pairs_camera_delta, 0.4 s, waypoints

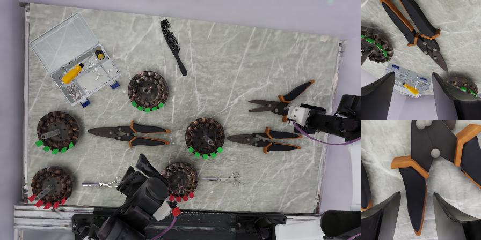R 441 -11 815, -40 -21 89, 17 -97 -15, 45. L -124 132 643, 5 -33 94, -64 72 28, 52. Camera 804, 8 11 -99

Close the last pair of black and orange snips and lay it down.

R: position x=-3 y=+10 z=+12 rotation rx=-3.3 ry=-0.5 rz=-0.4 grip=+1 | L: position x=+0 y=+0 z=+0 rotation rx=+0.1 ry=+0.0 rz=+0.0 grip=-1
